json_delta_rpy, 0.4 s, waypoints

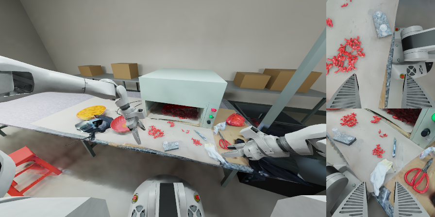R 225 -359 98, 46 33 -82, 58 -82 0, 72. L 349 174 98, -2 -29 -96, -100 6 0, 119. Base. Camera -119 25 594, 87 0 -50, 0 -100 0

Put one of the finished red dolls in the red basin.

{"base": {"forward": 19.8, "left": -1.6, "turn_left": -0.1}}
